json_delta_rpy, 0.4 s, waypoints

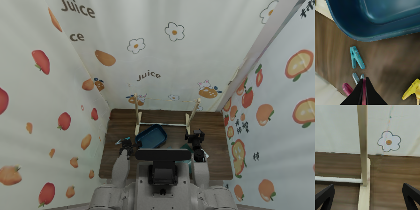R 450 -234 159, 94 2 -34, 3 -100 1, 89. L 361 252 84, 46 12 -88, -84 -24 -48, 4. Camera 45 13 1304, 47 2 -88, 2 -100 -1

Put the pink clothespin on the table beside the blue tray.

{"left": {"position": {"x": -41.6, "y": 67.1, "z": -59.2}, "rotation": {"roll": -1.9, "pitch": 7.9, "yaw": -0.4}, "grip": 0.00}}
